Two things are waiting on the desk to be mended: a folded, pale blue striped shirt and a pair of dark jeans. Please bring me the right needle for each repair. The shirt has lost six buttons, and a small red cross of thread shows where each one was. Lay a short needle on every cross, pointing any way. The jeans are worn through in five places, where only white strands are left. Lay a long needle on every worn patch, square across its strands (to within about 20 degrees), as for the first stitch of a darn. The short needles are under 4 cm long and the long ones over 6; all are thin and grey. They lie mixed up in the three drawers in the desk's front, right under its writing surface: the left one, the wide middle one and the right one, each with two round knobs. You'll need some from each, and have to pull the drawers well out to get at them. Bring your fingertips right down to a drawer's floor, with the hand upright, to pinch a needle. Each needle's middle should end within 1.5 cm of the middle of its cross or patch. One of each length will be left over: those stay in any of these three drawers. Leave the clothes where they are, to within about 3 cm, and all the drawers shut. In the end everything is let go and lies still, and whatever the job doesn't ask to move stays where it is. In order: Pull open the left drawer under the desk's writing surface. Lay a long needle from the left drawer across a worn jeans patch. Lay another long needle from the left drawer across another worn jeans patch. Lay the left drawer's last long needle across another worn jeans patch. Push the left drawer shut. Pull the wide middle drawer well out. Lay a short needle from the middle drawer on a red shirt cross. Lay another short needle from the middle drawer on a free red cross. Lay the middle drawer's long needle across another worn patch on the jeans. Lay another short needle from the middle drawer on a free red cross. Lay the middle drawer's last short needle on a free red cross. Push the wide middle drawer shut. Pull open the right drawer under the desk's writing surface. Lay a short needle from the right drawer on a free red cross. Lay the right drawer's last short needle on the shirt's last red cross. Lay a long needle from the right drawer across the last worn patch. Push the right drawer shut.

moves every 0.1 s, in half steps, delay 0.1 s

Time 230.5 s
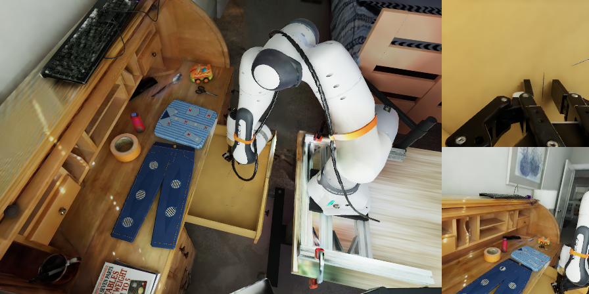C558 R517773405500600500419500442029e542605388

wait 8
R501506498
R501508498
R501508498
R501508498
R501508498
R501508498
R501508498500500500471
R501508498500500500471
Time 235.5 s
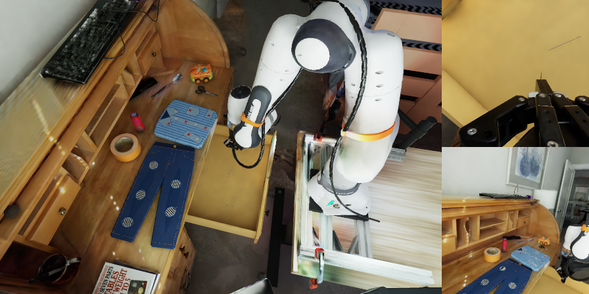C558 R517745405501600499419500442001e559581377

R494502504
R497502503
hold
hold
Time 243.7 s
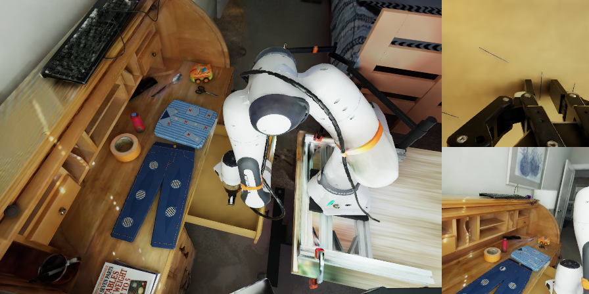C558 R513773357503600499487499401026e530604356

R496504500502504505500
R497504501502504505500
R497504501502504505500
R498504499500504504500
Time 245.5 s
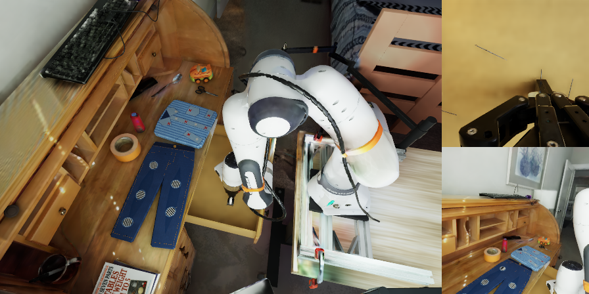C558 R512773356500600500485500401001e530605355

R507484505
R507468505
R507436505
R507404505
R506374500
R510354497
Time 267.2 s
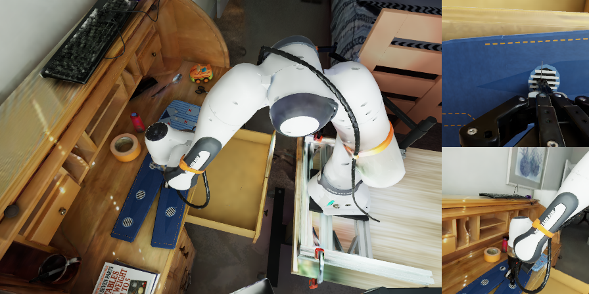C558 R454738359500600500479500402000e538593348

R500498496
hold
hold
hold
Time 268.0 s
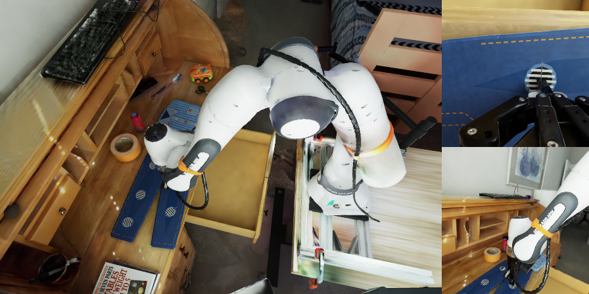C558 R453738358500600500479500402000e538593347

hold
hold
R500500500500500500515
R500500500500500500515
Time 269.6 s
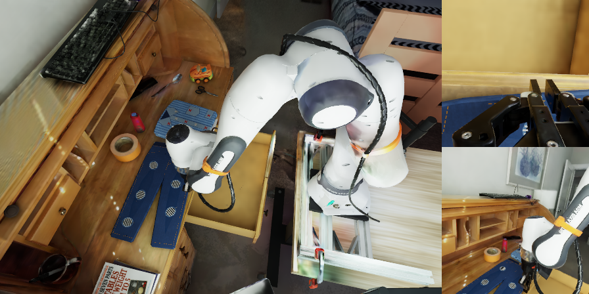C558 R477734354504600500479501402014e549582345

R604522483504504506506
R599532484504504506506
R590540484503504508506
R585548482503504508500
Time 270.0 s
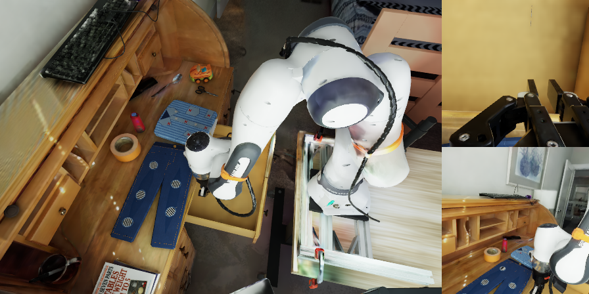C558 R491740352504600502479503402021e551581344

R576560481501504507500
R570570481500504506500
R559582482498504506500
R550588488498504506500
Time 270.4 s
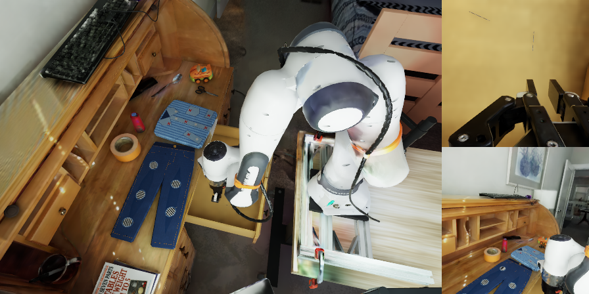C558 R501749350503600502479503402022e547584343

R538592491498504506500
R529588492498504506500
R518570492495502507500
R507560492495502507500
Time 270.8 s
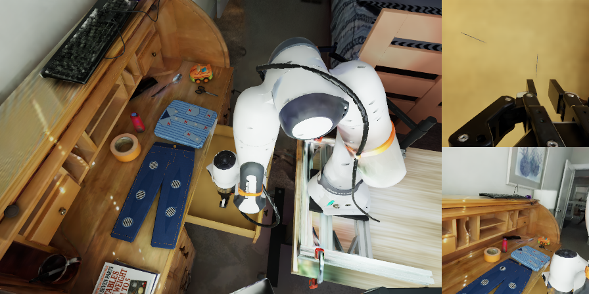C558 R507761349503600502478503402022e539592345

R499550491495502507500
R497544492497500507500
R495538491497500507500
R497532490497500507500
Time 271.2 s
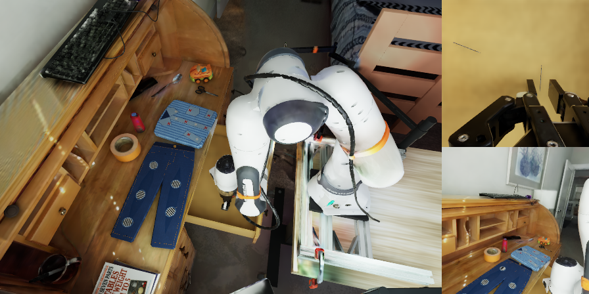C558 R508768349503600501477502403022e533599347

R497524490498500506500
R495520491498500506500
R493518491497500507500
R493514491497500507500
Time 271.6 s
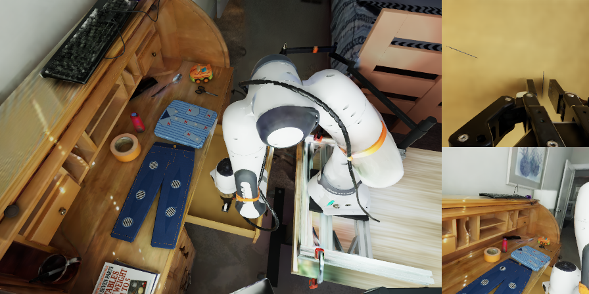C558 R509772349504600501477502403022e531603347

R495512491497500507500
R495510491497500507500
R495508491497500507500
R495506491497498507500
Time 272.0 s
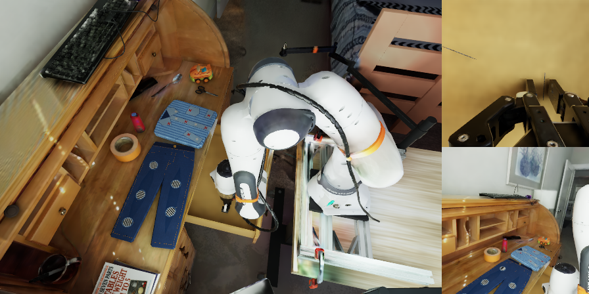C558 R508773349503600501477502403022e530604347

R495506491498498506500
R497506492498498506500
R497506492498500506500
R497506492498500506500
R497506492498500506500
R499506491
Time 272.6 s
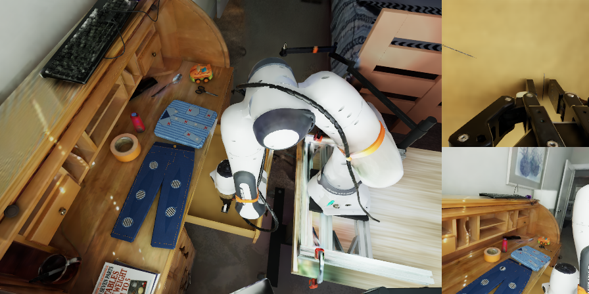C558 R508773349502600501477501403022e530604347

R500500500500500500500
hold
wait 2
R500502500500500500477
R500506500500500500477
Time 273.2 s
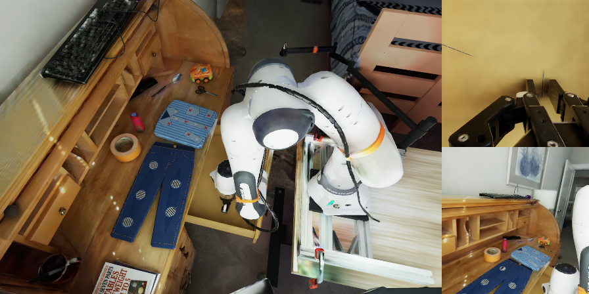C558 R508773349502600501477501403021e530605347

R502506501500500500481
R504506501500500500491
R504506501
R504506501
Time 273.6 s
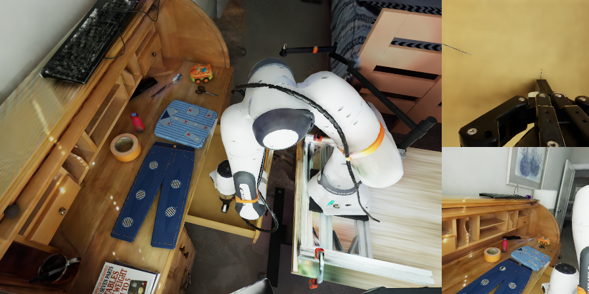C558 R507773348501600501477501403001e531603347

R504490501
R504474501
R504426501
R502376501
R504330501499500502499
R511348500
R519334495
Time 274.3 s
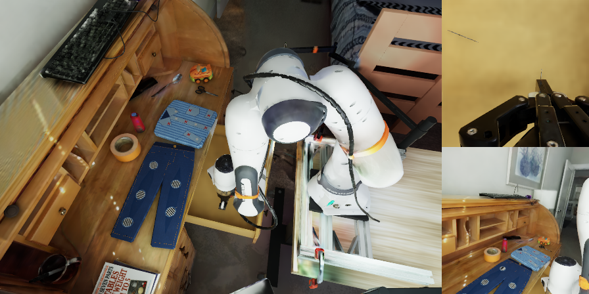C558 R504761349500600500477500403001e537595347

R529378492
R529414492
R530446490
R528468494
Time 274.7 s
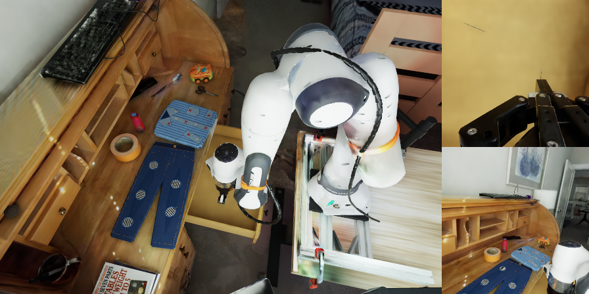C558 R504749349499600500478500402001e547583346

R526478495
R521480496
R517478496
R510480496
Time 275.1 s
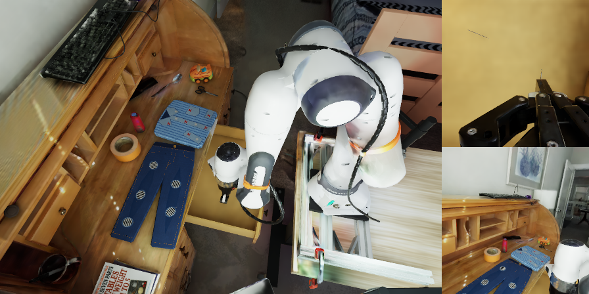C558 R506748349500600501478501403001e549582346

R505486498
R503492499
hold
R497504501
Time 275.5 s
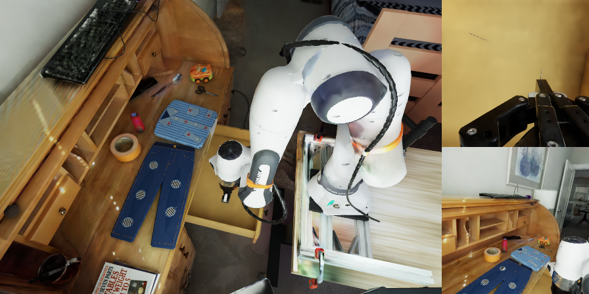C558 R507745349500600500478500403001e552580345

R497506501
R498506499
R496506499
R496506499
R496506499
R496506499
R496506499
R484488524
R469468550
R457448571497500501499
R450432583
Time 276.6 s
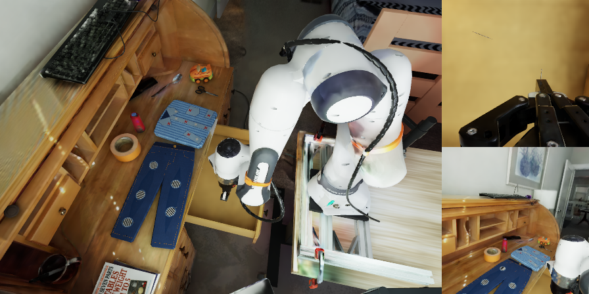C558 R506744351501600501475501403001e553579346

R449422590495494502499
R452418593497494501499
R456426590497494501499
R458434589497492501499
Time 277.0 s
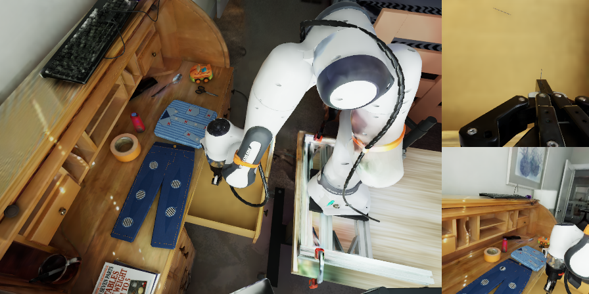C558 R497734365500600499474499404001e558576351

R472454564497492501499
R471466566500492500499
R468472569500492500499
R462478580500492500499
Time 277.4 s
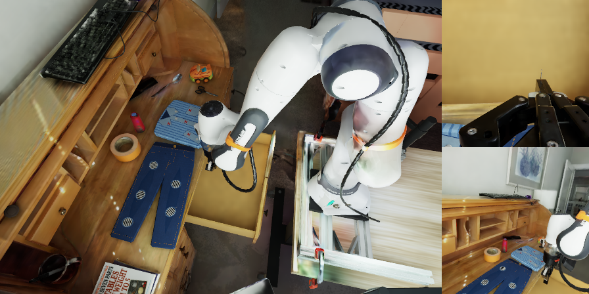C558 R492729374500600498474498403001e561574355

R457486591500492500499
R454496598501494498499
R452506599501494498499
R451512597501494498499
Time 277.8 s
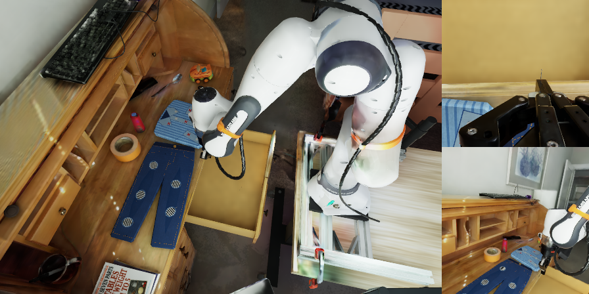C558 R487726384499600498474498403001e560575357

R449514596501492498499
R447514595501494498499
R447514595501494498499
R447514595501494498499
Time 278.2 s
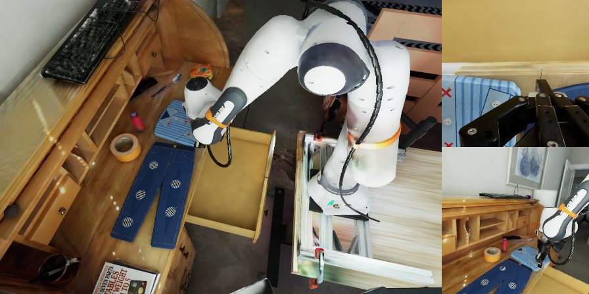C558 R480727396500600499474499403001e555579361

R446514597501494498499
R446512597500494500499
R446512597
R446512597
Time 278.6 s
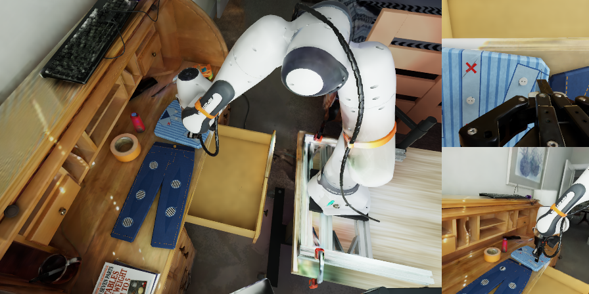C558 R473727410500600500475500403001e549585366

R446512597
R444512598
R444514596
R458512574
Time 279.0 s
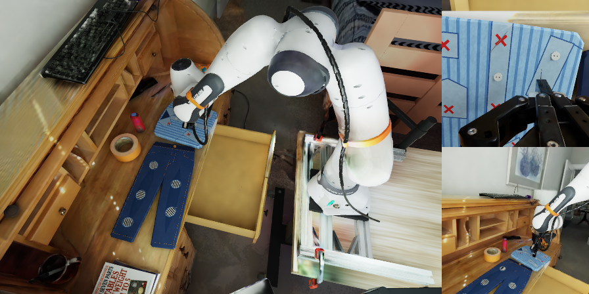C558 R466728422500600500475500403001e545590371

R460514568
R463514561500494500499
R463512561
R471510551
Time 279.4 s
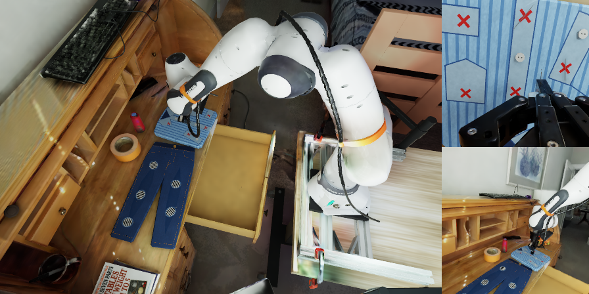C558 R461729430500600500475501403001e541596374

R480518544
R488524536
R490526530
R491526527
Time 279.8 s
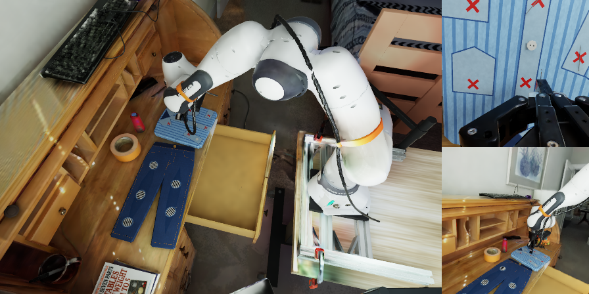C558 R459732433501600501475501403001e539599376

R492524525
R492522525
R490520526
R490516524
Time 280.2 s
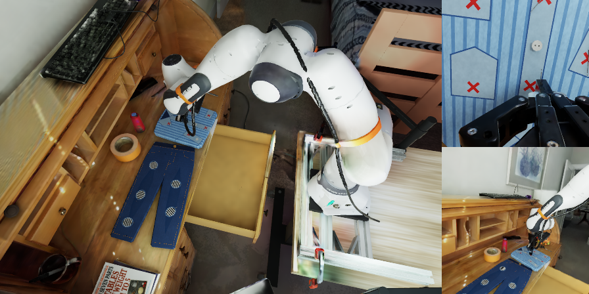C558 R459735434502600501476501403001e538602377

R491512522
R492508520
R493504519
R493502519
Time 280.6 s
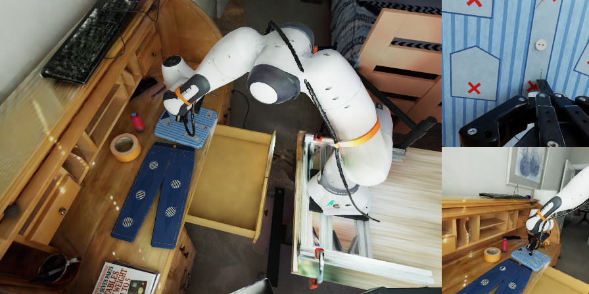C558 R459736434502600501476501403001e537603378

R493502517
R493502517
R496502516
R496502509
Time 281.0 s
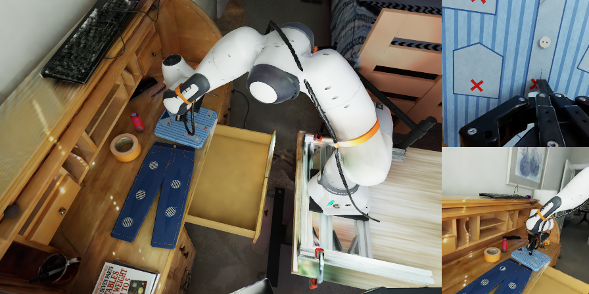C558 R458736436501600501477501403001e537604378

R497502503
hold
R498500495
hold
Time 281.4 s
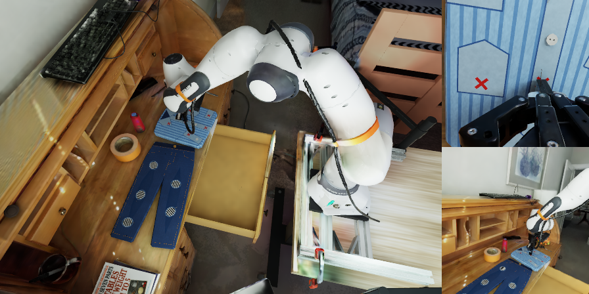C558 R458737437500600500478500403001e537604380

hold
hold
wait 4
R502498501500502500514
R502500501500502500514
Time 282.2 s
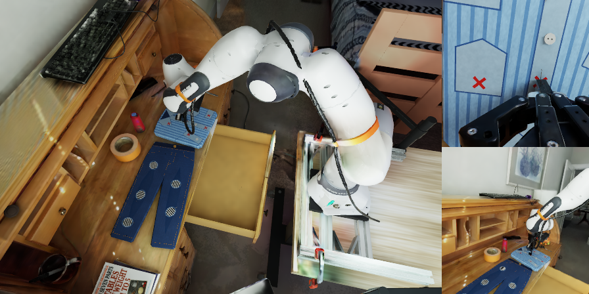C558 R458737436500600500478500403003e537604380

R502488501500502500511
R502476501
R520462482500492500500
R539448462498482499500
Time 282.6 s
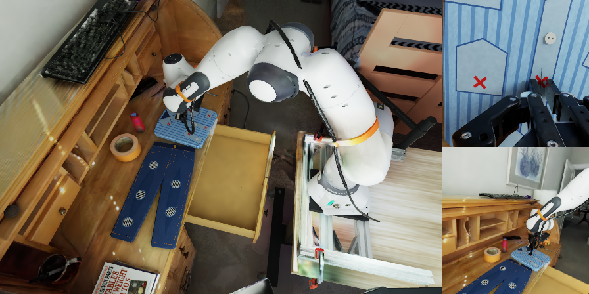C558 R457736437500600500478500403015e538603379

R540454460498482499500
R557462443498478499500
R569472430498472499500
R579478420499468502500
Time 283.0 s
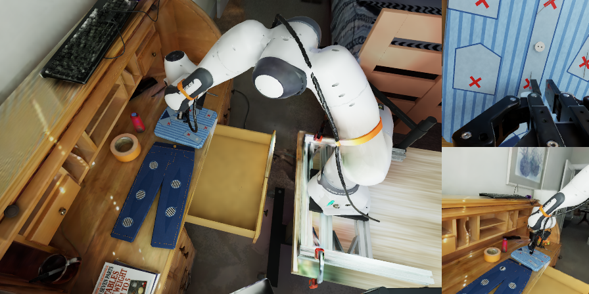C558 R462731432500600498487498401015e541598377

R585480416499466502500
R588478415501464503500
R588476415500464504500
R587476416500464504500
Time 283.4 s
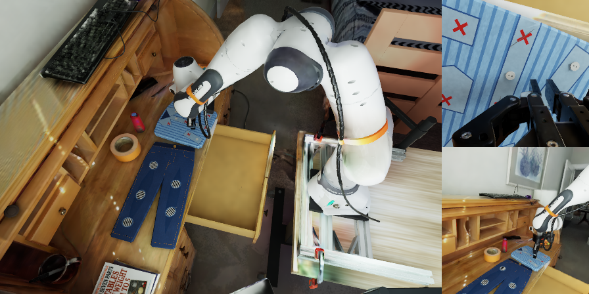C558 R470731422500600496500496400015e546591374

R589476417500464504500
R588476419500464504500
R588474421500464506500
R587476423501462507500
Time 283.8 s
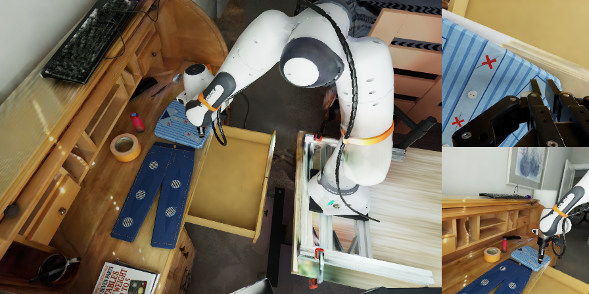C558 R481730409500600494518494402015e553583371

R589476423501462507500
R586486425501462507500
R584492424501462507500
R581508427502462505500
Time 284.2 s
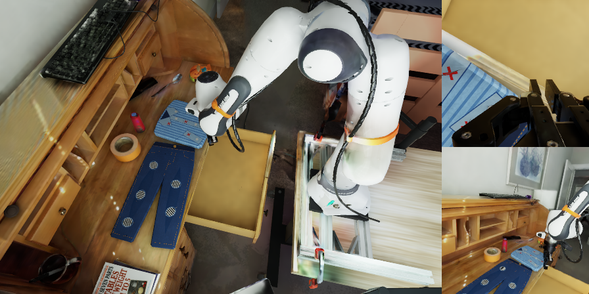C558 R492730399499600493535494407015e559578368

R576520429502462505500
R569534435504464506500
R563546439504464506500
R557554443504464506506
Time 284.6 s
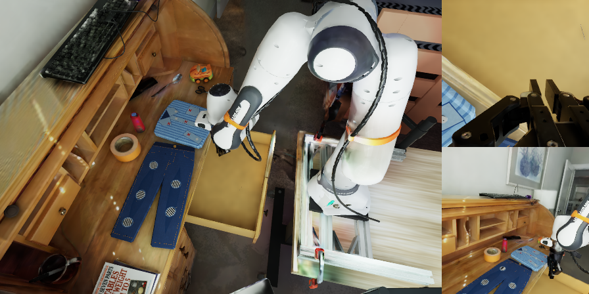C558 R500734390499600493549494413015e560577366

R552562445502464505506
R549570448503464503505
R546574449503466503500
R546576449503464503500
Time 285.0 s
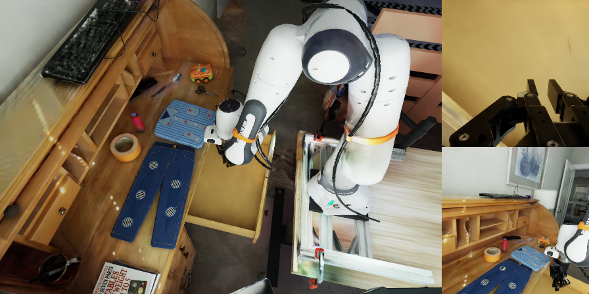C558 R508744381500600494564496423021e556580367

R543578446503464503500
R542578444503464503500
R543576442503464503500
R543578451505470504505
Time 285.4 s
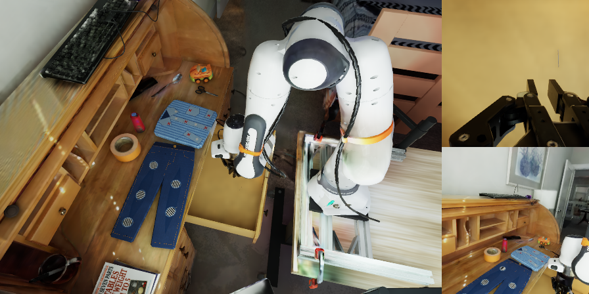C558 R515755373500600495575496434021e547587369

R543574461507476503505
R536560475506482502500
R528552483506486502500
R518544492506490502500
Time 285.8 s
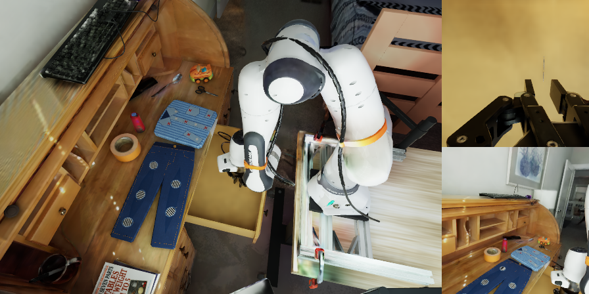C558 R521765368501600497580497440026e539596368

R510540496506492502500
R505536498505494504500
R501532496505494504500
R501526496503496503500
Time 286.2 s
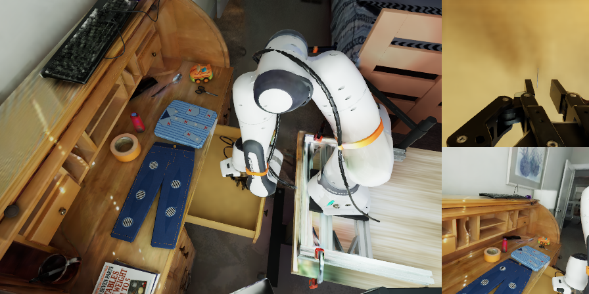C558 R523769368502600499581498441026e535600367

R499522497
R496520499
R494518498
R494516498
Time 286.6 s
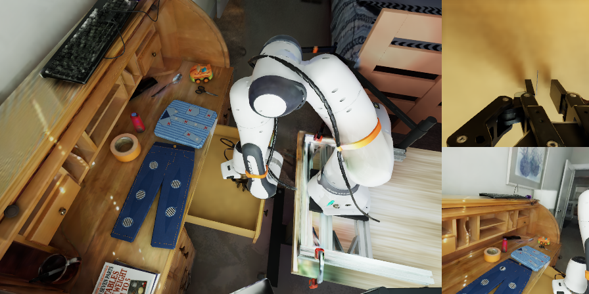C558 R524772368502600499581498442026e533604367

R494514498
R495512496
R495508496
R497508497
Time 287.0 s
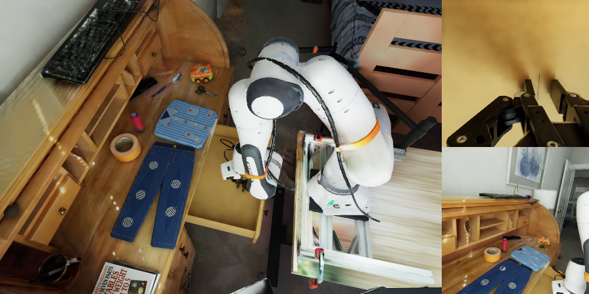C558 R523773368502600499581498442026e532605367

R497508497
R497508497
R497508497
R497508497
R499508497
R500506496
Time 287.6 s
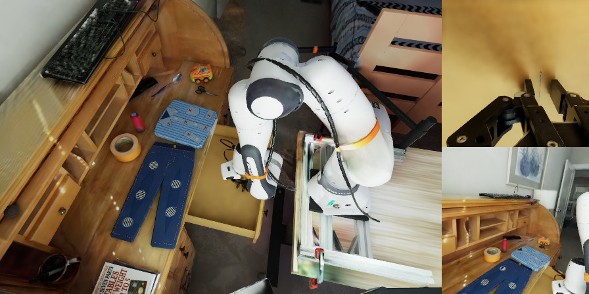C558 R523773368501600500581499442026e532606367

R500506496
R501506496
R501506496
R501506496
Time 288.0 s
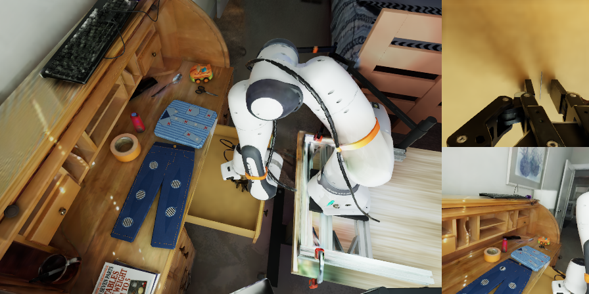C558 R523773368500600500582500442026e532606367

R501506496
R501506496500498500474
R501506496500498500474
R501502496500498500477
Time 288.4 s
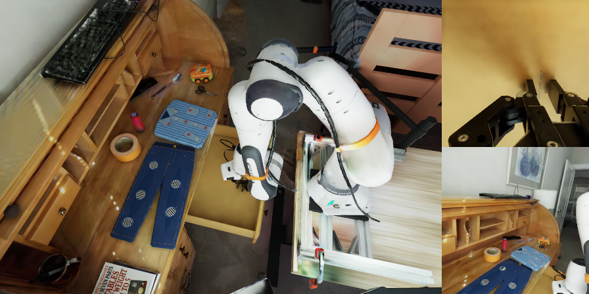C558 R523773368500600500582500443013e531606367

R498502499500500500487
R497500501
hold
R497486503
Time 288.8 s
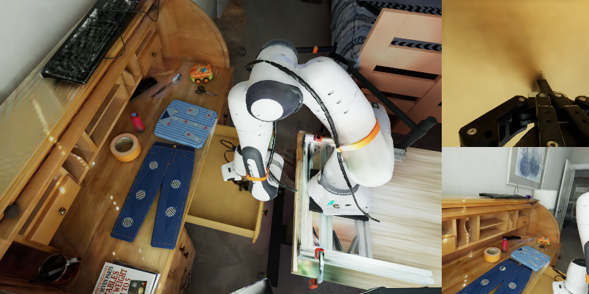C558 R523773367501600500582500443001e532605366

R497470503
R497438503
R497404503
R502374501
R508354497
R515344495
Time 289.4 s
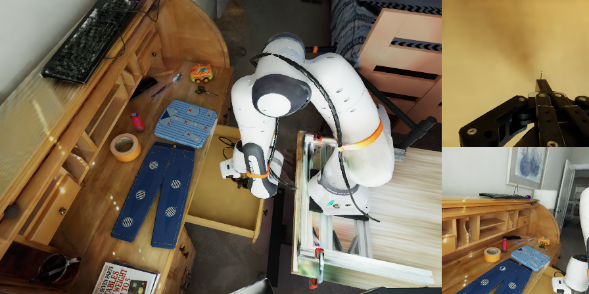C558 R521767368499600501582501443001e536599365

R519342495
R524376494
R525412493
R527444491
